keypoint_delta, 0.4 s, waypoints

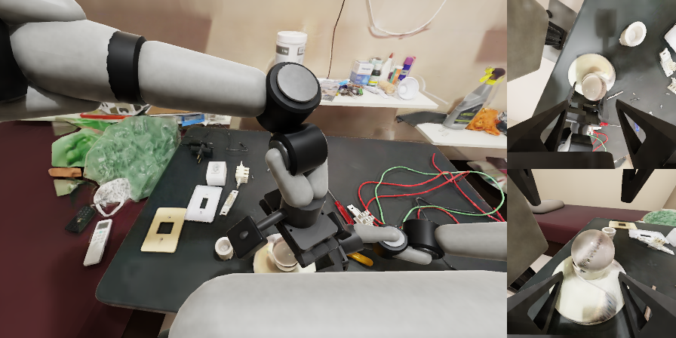R 95 450 177, -94 27 -20, -21 -1 98, 88. L 68 350 167, 0 100 0, -48 0 88, 77. Base. Camera 487, 0 71 70, 100 0 0

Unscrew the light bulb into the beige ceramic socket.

R501503498503503496501504505 L500524507497501504501501496
